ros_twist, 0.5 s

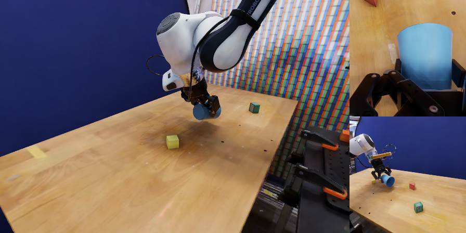R 530 24 67, -8 -57 -82, -98 17 -2, 69. Camera 242 600 330, 54 -73 -41, -79 -61 3

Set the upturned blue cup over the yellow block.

twist: {linear: {x: 0.011, y: 0.090, z: 0.022}, angular: {x: 0.69, y: -0.13, z: -0.01}}
gripper: {position: 0.028}
